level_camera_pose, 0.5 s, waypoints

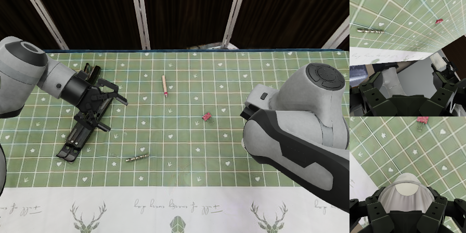R 229 721 226, -10 99 -4, 58 9 81, 67. L -172 689 283, 80 46 -38, 58 -42 70, 85. Camera 871, -1 93 38, 100 1 0
R557680307490599496558509581067 L457672321580546462558458570085

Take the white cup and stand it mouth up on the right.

R570694306501600500543500590067 L448677326562565456577457546085
